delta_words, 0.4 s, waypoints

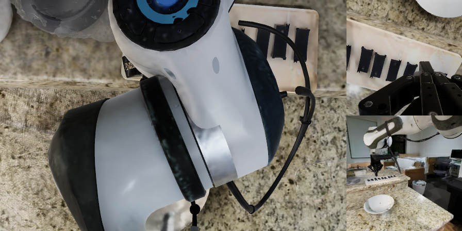R -3 608 145, 2 99 12, -97 4 -22, 2. Camera 803, -1 99 12, 100 1 0

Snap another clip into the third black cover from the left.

R right 10 down 8 away 72 tipnear 1 cw 17 tipleft 2 close 1
